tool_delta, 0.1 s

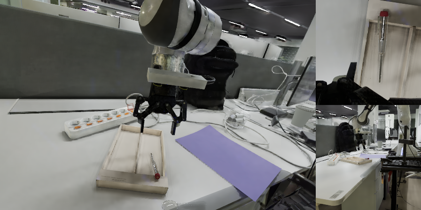R 40 241 393, 4 97 -23, -99 0 -14, 88. Camera 359, 6 36 93, 99 -17 0

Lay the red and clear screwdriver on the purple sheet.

R502499507500500500460
